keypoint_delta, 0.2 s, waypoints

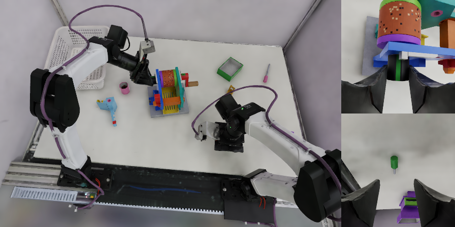R 256 769 272, 1 100 4, 10 -4 99, 56. L -68 676 503, 85 53 -1, 18 -29 -94, 32. Camera 829, 1 89 46, 100 -1 0

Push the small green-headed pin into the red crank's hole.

R500504499501497496499503487 L501500499496504530508485470
